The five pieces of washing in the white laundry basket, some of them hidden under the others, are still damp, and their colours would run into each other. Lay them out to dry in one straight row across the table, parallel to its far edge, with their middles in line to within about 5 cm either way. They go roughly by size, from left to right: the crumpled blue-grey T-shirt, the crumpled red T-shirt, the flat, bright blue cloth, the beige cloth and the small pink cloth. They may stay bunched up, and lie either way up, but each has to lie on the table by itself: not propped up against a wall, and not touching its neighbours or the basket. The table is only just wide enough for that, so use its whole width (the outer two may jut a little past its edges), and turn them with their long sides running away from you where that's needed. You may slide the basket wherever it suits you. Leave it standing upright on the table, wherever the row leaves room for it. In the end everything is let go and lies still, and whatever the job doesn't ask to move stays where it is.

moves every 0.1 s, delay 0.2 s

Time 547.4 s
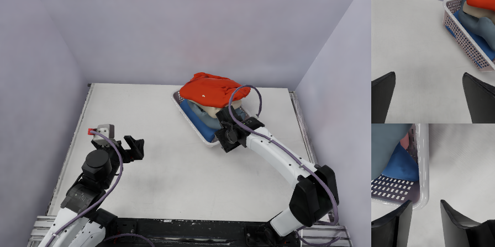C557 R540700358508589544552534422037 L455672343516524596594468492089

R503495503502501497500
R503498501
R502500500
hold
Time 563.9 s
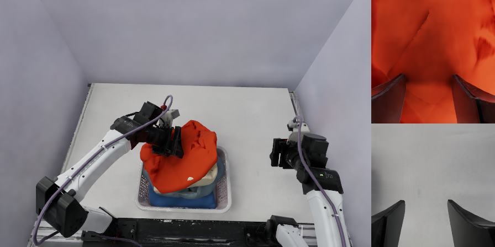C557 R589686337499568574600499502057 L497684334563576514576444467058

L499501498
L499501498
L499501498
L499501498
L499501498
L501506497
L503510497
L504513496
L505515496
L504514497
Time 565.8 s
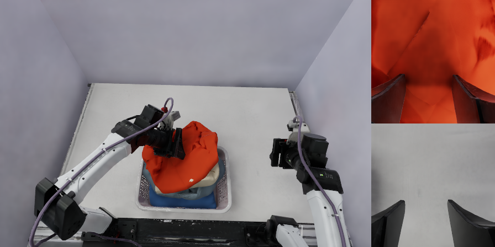C557 R589686337499568573600499503057 L499685334564575516575443467058

L500511497497501503500
L500511497498501503500
L500511497497501503500
L500511497497501503460
L500511497497501503460
L500511496497501503460
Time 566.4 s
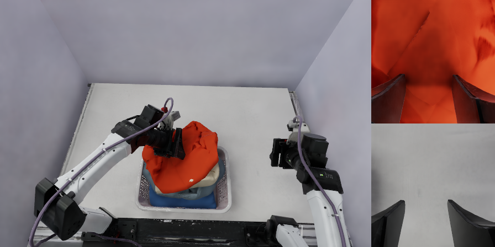C557 R589686337499568573600499502057 L499685334565575516575443467053

L498513496496501504467
L497513496496501504468
L497513496496500504468
L497513496496500504490
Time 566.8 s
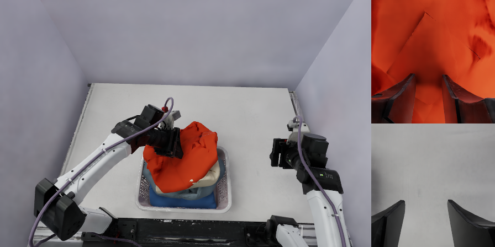C557 R589686337499568573600499502057 L499684334565574517574442466033

L496506496496500504490
L495498497496501504490
L494485498496501504490
L492472500496500504490
L491451503497501503490
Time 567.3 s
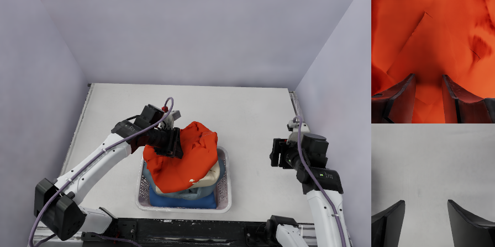C557 R589686337499568573600499502057 L499684334565574516575442466033

L489431508
L490423510
L489425510503501498490
L488446504
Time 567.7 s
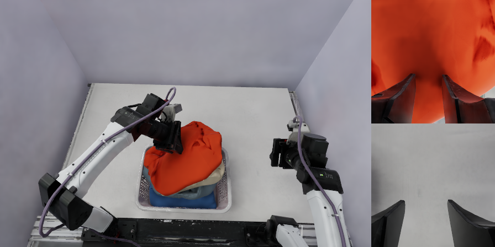C557 R589686337499568573600499502057 L499673335561578512577445469033

L489462499
L491478497
L492483498
L494485500503501496490
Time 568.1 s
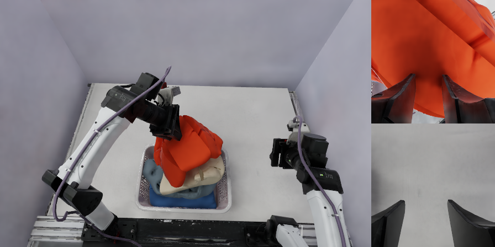C557 R589686337499568573600499502057 L497658338560579513578445469033

L496483503505501495490
L498483505506501495490
L498482505506501495490
L498483504506501495490
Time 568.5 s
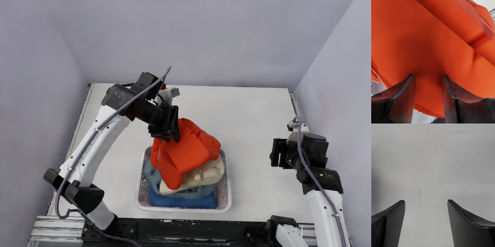C557 R589686337499568573600499502057 L496659336559580510579446471033

L500486503505502496490
L500492500503501497490
L501495499
L500497499
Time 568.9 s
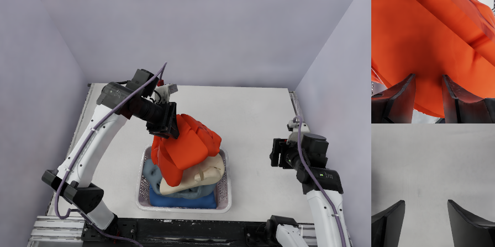C557 R589686337499568573600499502057 L496655338562578513577444469033

L500498500
L500498500
L500498500
hold
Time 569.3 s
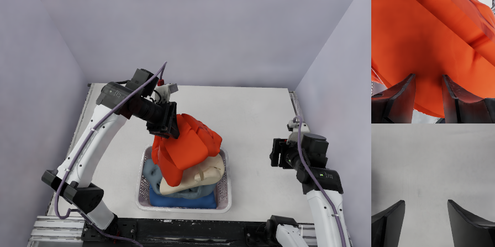C557 R589686337499568573600499502057 L496655338563577513576444468033

hold
L500502500
L500504501
L500504501
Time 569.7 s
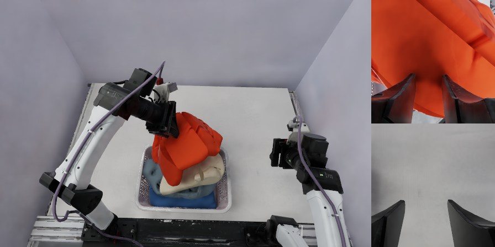C557 R589686337499568573600499502057 L496653337564576514575443467033

L500504500
L500503500
L500503501
hold
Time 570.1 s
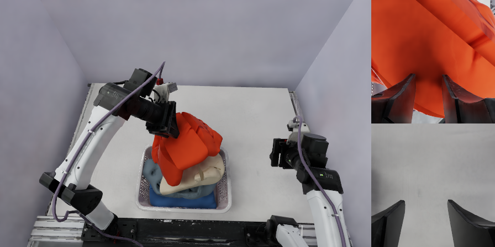C557 R589686337499568573600499502057 L496654337563576514575443467033

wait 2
L496500507500498502490
L493500513500496502490
L482499531500490505490
L472499546500485507490
L460507562500478511490
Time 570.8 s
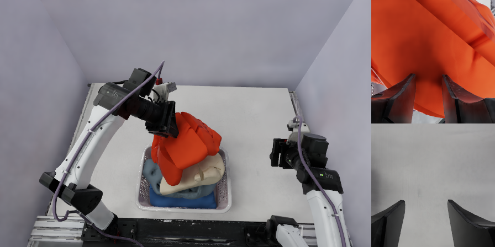C557 R589686337499568573600499502057 L495654339563576515576443468033

L452517568499474514490
L447531566497473516490
L446539565496472517490
L447547562496472517490
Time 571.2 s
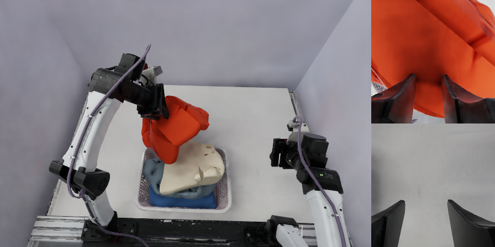C557 R589686337499568573600499502057 L485654358554579529584449483033

L449548564498472517490
L454550568500472516490
L457554570501472516490
L463558572502471516490
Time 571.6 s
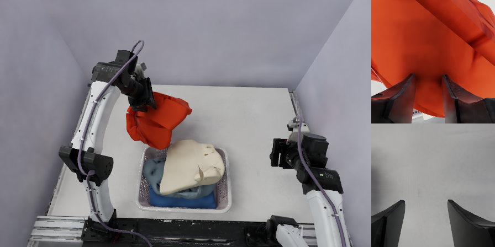C557 R589686337499568573600499502057 L471668376533588535592462509033

L467558573503471517490
L474557562505475514490
L478557550505480512490
L483557529503486509490
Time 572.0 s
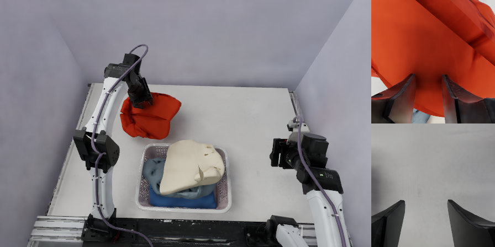C557 R589686337499568573600499502057 L462688394512592538591475532033

L487557519502491507490
L490557513501494506490
L491550511501496505490
L492535512502496505490
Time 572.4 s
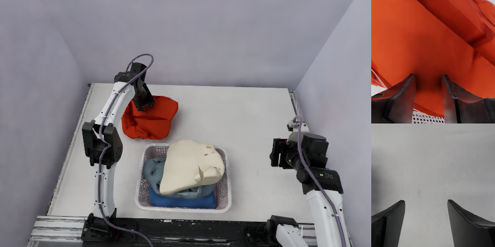C557 R589686337499568573600499502057 L460706401503592538588480542033

L492527512502497505490
L492521508501497505490
L492520504499497505490
L491518500498497505490
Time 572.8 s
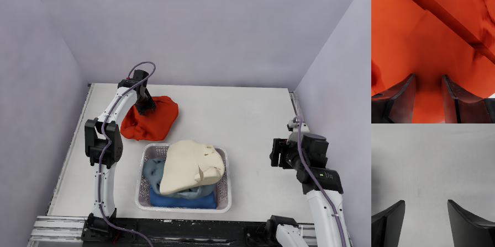C557 R589686337499568573600499502057 L460713404502592540588479543033

L491517499497497505490
L491516498497497505490
L491516498497497505490
L492515498497498505490
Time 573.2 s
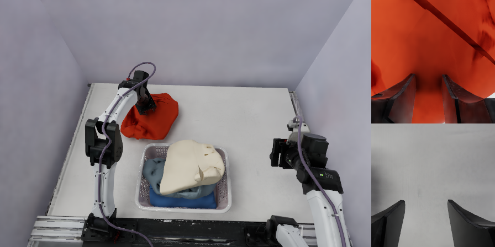C557 R589686337499568573600499502057 L460714404502591541588479543033

L494512498497498504490
L496506498498499502490
L498500499
L500497499
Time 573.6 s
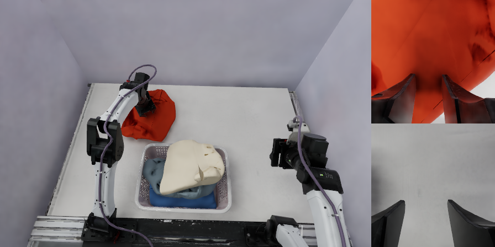C557 R589686337499568573600499502057 L458719404498592539588483545033

L500497499
L500497499
L500497499
L500497499
L500497499
L500497499
L500497499
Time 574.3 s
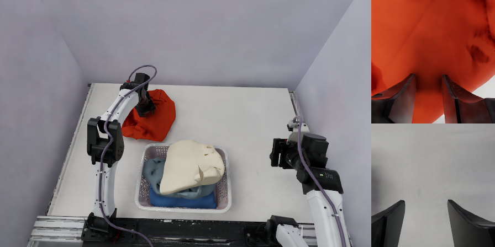C557 R589686337499568573600499502057 L458719404497592539588484546033

L500497500
L500497500
L500497501
L501497501
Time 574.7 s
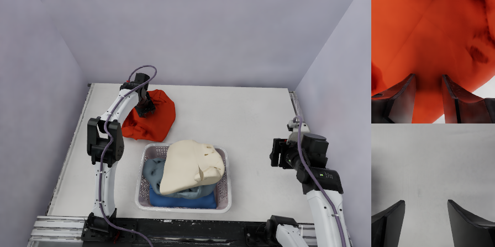C557 R589686337499568573600499502057 L458719404497592538588484546033

L501497501
L505498503
L509500504
L511501505
L514505506
L513507504
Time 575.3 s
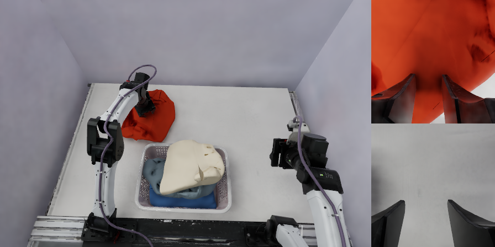C557 R589686337499568573600499502057 L458718404497592539587484546033

L511508504
L510508502
L509507502
L509507502
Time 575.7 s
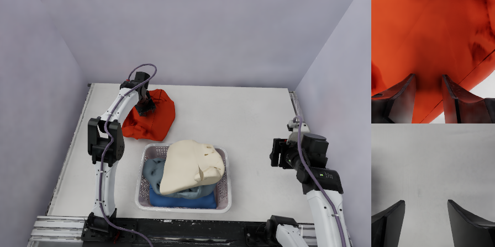C557 R589686337499568573600499502057 L458718405497592539587483547033

L509507502
L509507502
L507505503
L504502503
